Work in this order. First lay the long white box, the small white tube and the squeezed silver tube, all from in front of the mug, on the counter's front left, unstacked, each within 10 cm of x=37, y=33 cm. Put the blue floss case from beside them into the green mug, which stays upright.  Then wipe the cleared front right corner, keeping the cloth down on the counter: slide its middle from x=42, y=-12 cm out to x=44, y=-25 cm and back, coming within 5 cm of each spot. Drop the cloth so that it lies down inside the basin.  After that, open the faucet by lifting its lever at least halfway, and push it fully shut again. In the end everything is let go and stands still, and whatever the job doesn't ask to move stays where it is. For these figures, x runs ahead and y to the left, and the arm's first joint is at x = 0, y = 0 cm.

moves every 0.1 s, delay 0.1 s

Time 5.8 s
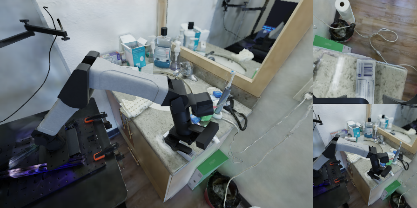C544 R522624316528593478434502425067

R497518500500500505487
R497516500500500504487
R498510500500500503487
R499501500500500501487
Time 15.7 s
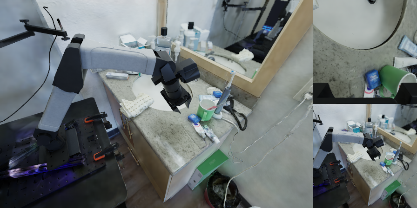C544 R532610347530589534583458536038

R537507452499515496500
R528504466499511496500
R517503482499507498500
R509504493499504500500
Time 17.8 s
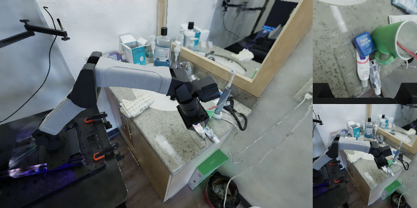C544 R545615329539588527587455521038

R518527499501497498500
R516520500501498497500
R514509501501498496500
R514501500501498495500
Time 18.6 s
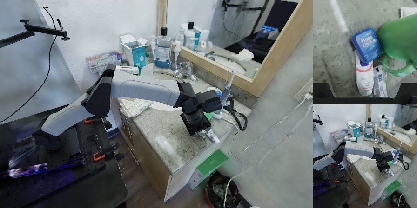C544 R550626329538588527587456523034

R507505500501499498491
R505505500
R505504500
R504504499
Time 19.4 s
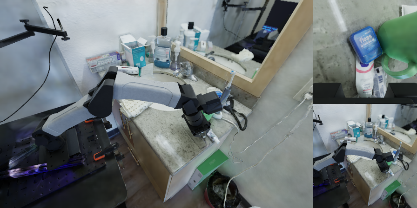C544 R551628330539588527586455523022

R503502500
R501503499
R499503499
R498504498
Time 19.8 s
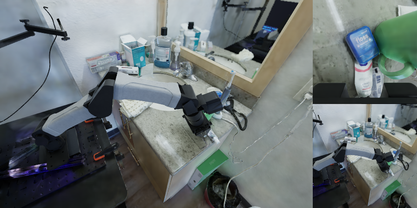C544 R553628330541587528585453523015

R498503498
R497503498
R497502499
R497502499
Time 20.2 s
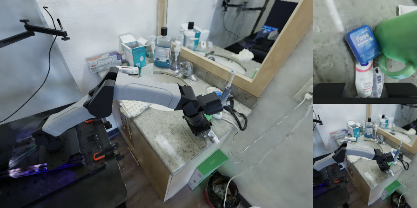C544 R553628330541587529585452523015

R497501499
R497501499
R497501499500500502493
R497502499500500502493
R497501500
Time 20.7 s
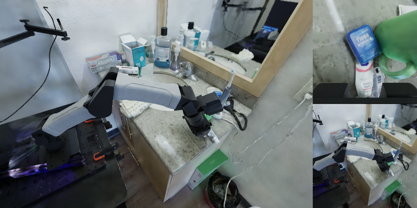C544 R553628330541587529585452523011

R498501500
R498501500
R498501499
hold
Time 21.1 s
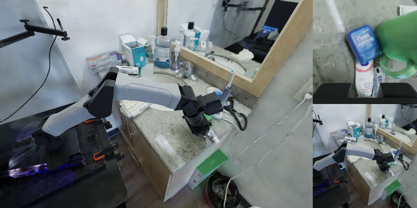C544 R553628330540587529585453523009

hold
hold
hold
hold
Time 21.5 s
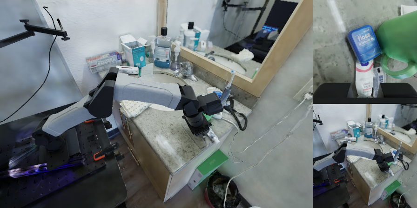C544 R552628330539587529586454523009

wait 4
R500499494500500501500
R498497487500499502500
R499486483
R500474481499500500500
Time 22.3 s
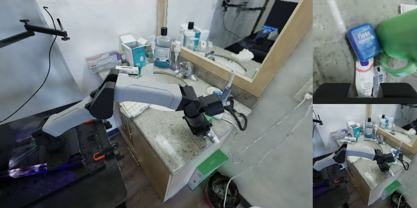C544 R553628328538588529586455524009

R497452485500500495500
R494432491500499489500
R486425504500496488500
R486413514501494483500
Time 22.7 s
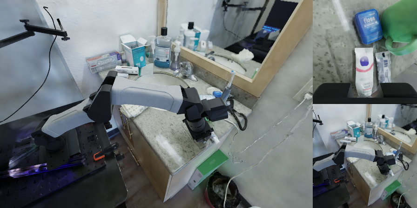C544 R550626322535589528588458523009

R485419533501490482500
R480435548502487484500
R472454570502482488500
R464467584502479492500
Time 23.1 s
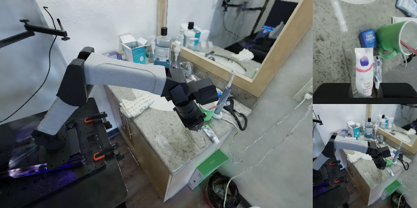C544 R541610325539587529584453527009

R459471588502478493500
R458468586502479492500
R457464581503479491500
R457463578504480491500
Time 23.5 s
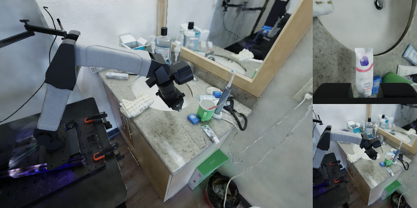C544 R523611355527589538576457548009

R454465575504479491500
R451469574504479492500
R445473572504479493500
R442474571505478493500
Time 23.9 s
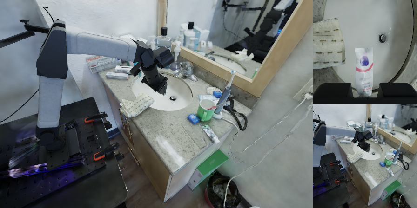C544 R509608376519589542565457563009

R439475568505478494500
R438475566506478494500
R435476563506478494500
R431478559506478495500
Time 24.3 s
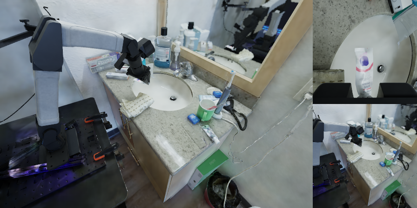C544 R485609400505589545546458578009

R429479558506477496500
R429479557507477496500
R436482553508480496500
R444486550508482496500
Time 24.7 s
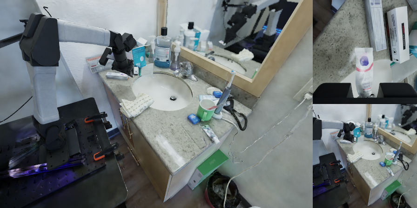C544 R461609418493590544525459588009

R463499541509487496500
R477512534509491496500
R491521522508495496500
R497525511506498497500
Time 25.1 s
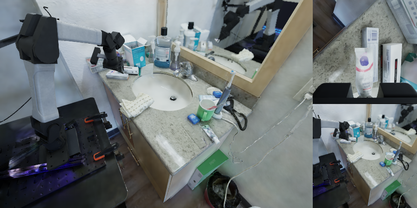C544 R448611429488588546512456589009

R499516508507499497500
R500506509508499496500
R500500509508499496500
R500499507508499496500
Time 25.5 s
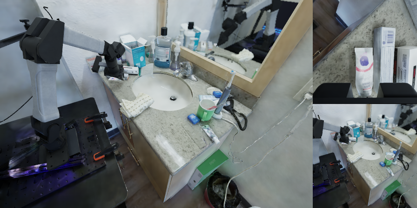C544 R446623427487589544511457590009

R500496506507499497500
R500492507506499497500
R500487510507499497500
R500485510507499497500
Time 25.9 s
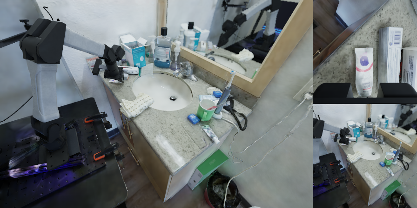C544 R446626427487588545511456589009

R500486509506499497500
R500487508506499497500
R500487506505499497500
R500488505504499498500
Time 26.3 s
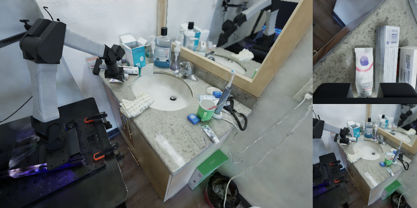C544 R447626428488588547511454588009

R499488504503499498500
R499488504503500499500
R499492502
R499497501
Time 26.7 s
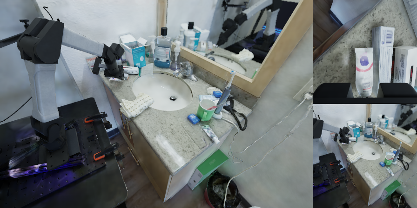C544 R447623429489586550509451587009

R500502499
R500503498
R499503498
R500503499
R500503499
R500503499
R499503499
R500503499
R499503499
R499506498
R499509498498500501500
R499512497497500501500
R499515497496500501500
R499515497496500501524
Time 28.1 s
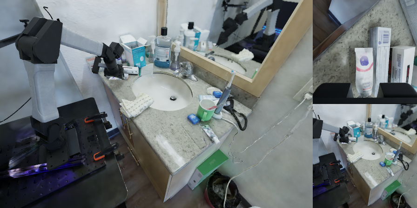C544 R447622429489586550509451586009

R499514497497500501524
R499510498498500501513
R499508498
R499508498
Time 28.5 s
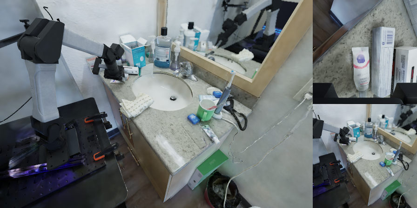C544 R446624429489586549510452587032

R499508498
R499508498
R500507499
R500505499
hold
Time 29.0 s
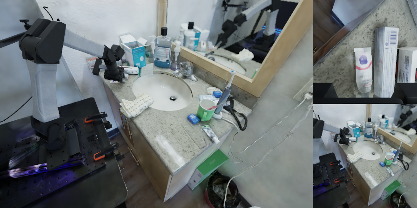C544 R446626428488587548510453588032

hold
R501498501
R501498501
R501498501
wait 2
R499492496498499501500
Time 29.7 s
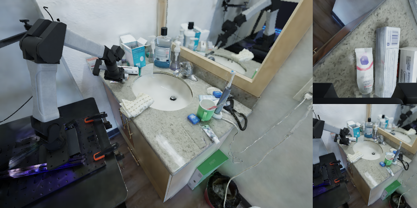C544 R446626428488587548510453588032

R497486491496499501500
R498466486497499501500
R501445484
R512432483503501498500
R524428483506503497500
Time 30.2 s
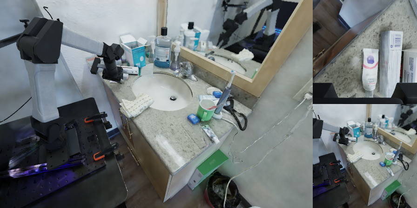C544 R444624425485589542511459590032

R541445475506508496500
R552464468505512497500
R561479458504515498500
R567482455504517498500
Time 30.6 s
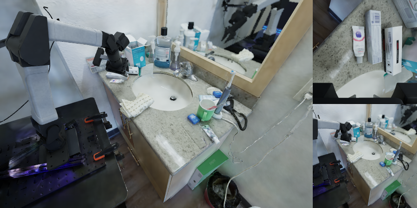C544 R456607419492586550518452586032

R569482452505517497500
R568480453505517496500
R567480454506516495500
R569480455506516494500
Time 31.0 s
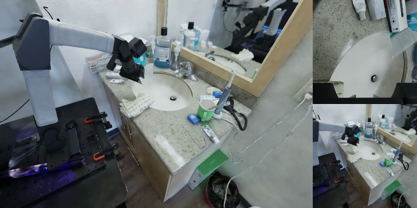C544 R482607399505585552539450578032

R569485453506516493500
R569491451505516494500
R566498447504516494505
R565499445504516494505
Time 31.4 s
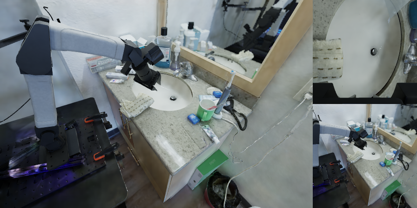C544 R501604384518582553551445567032

R562499443504515493500
R561499441504515493500
R560500439504514493500
R558502438503514493500
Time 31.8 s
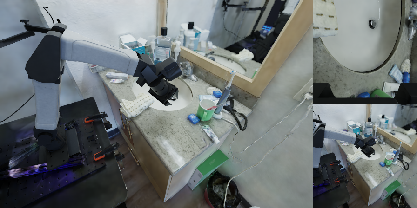C544 R520608363531581550562443554037

R557504436503514494500
R555505435502515494500
R551504440502514494500
R547503445502513495500
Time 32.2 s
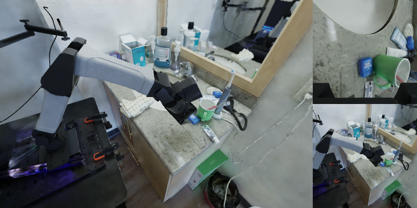C544 R540613338544578545569439539037

R536500460502509496500
R528497472501506496500
R515496487501503498500
R508495495
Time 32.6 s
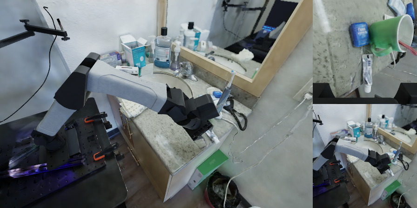C544 R550615323552576540571436530037

R504495501
R503496501
R503496501
R503496501
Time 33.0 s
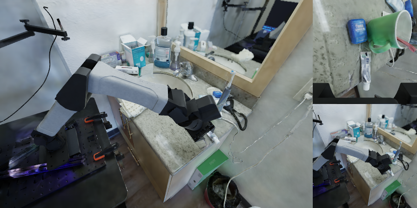C544 R552615322552575540570435529037

R502497501
R499501500
R498503500
R498504500
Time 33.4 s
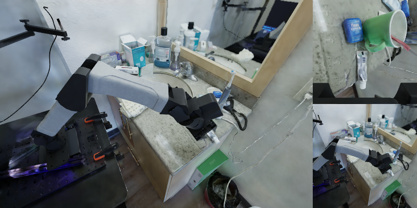C544 R553613322553574540569434529037

R498503500
hold
hold
hold
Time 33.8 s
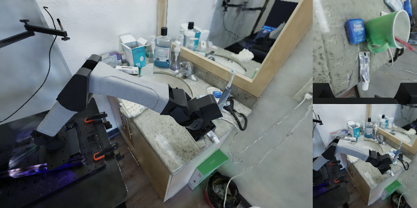C544 R552614322552575541571435529037

hold
R508506499500503499500
R516513498500505499500
R525522498500506499500
R530527498499506499500
R527524499498504499500
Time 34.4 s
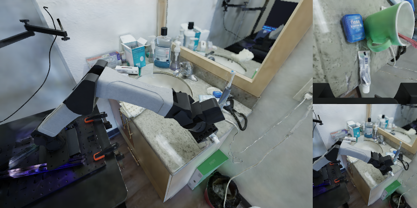C544 R556619322552575540572436526037

R522517499498503498500
R516508499498502498500
R512503498
R510505498
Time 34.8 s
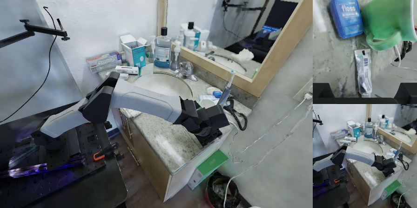C544 R562625323554575539572435524037

R507510498
R504510498498501501491
R503509498498501501491
R502506498498501501493
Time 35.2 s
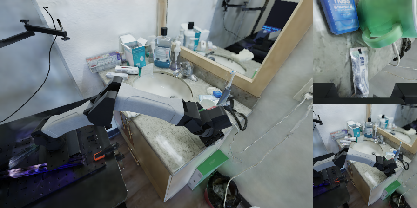C544 R565627323555574539571434524030

R503504498
R501507498
R501507498
R501505499
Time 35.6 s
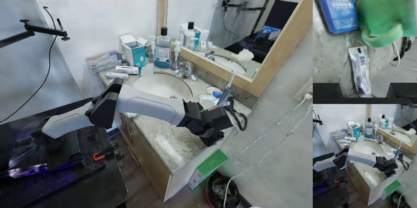C544 R566627323555574539571434524024

R501503499
R500502498498501500495
R500503498498501500495
R500503499
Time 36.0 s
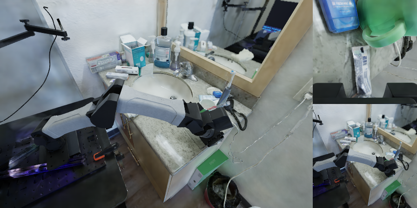C544 R566628322555574539572435524018

R500503499
R500502499
R500502500
R500502499
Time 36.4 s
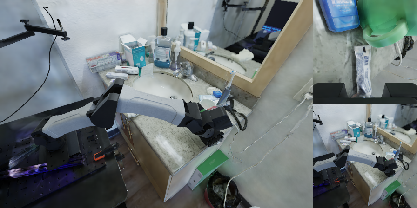C544 R566628322555575537572435525017

R500502500
hold
hold
hold
R499501500501500500493
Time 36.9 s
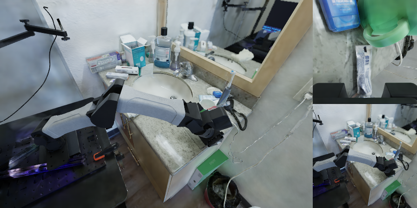C544 R566628322555575537572435525017

R499501500501500500493
R499500500501500501495
R497500500
R497500500
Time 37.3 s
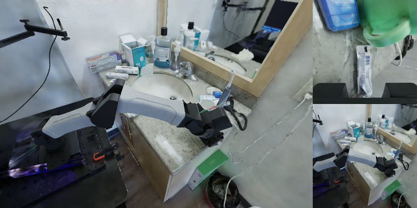C544 R567628322556574537571434525016

R497500500501500502506
R497500500500500501490
R498500500
R498500500500500501504
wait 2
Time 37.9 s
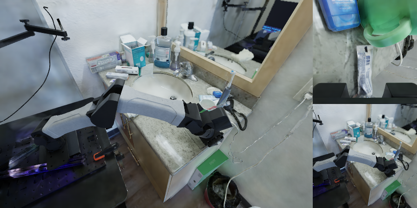C544 R566629322556574537571434525015

hold
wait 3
R496491499500500502500
R493483499
R487463495500499500500
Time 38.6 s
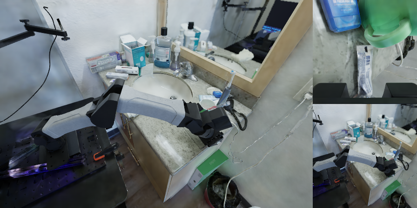C544 R565629322554576537573436525015

R484443492500499497500
R479431498500497494500
R482422503500495489500
R480431521500491486500
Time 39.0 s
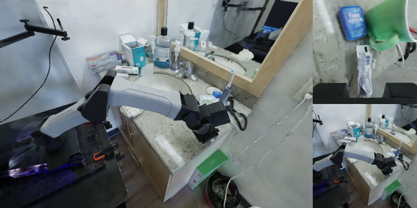C544 R556621322548579538577442525015

R477445539500487486500
R469462557500484488500
R466470574500480488500
R464471582501478487500
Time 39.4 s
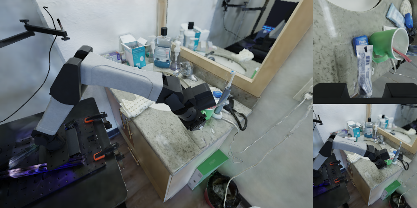C544 R544611328546579541575441530015

R465467580502479486500
R466463575503480485500
R465463572503480485500
R461466570503480485500
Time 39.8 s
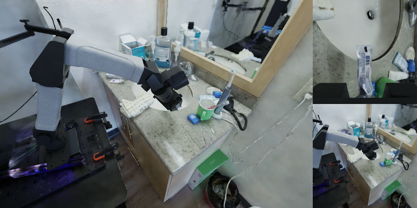C544 R523610357532580551567443547015

R458470570504479486500
R453474568504478487500
R451476567505478488500
R448478564506478488500
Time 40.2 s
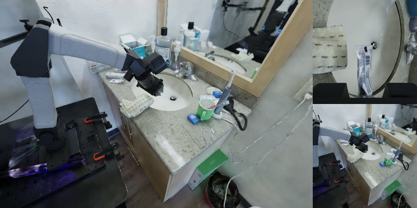C544 R502608378520579557554442561015

R445479563507478488500
R443480560507477489500
R441481558508477489500
R440482557509477490500
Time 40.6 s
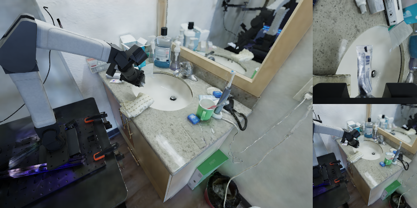C544 R479608396505579560538442572015

R438483556509477490500
R448487552511480490500
R459490549512483490500
R478503538512489490500
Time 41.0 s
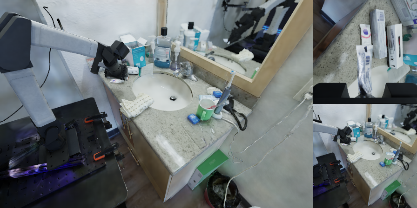C544 R455610410490579561519442579015

R493513531512493491500
R504518522511497492500
R508519517509498493500
R509511515510499492500
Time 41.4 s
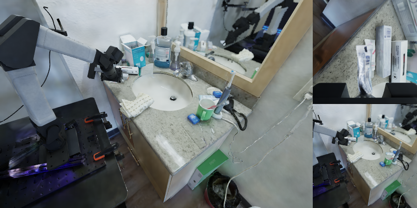C544 R448618414487578561512440579015

R510502515511499492500
R509500514511499492500
R508501512509499493500
R508499512508499494500
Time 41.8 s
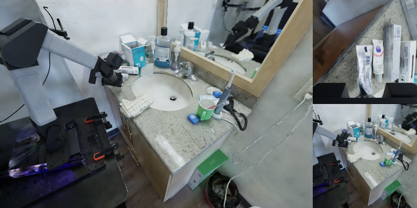C544 R448623414488577563512438578015

R509495513508499494500
R509492514508499494500
R509491514508499494500
R508492512507499494500
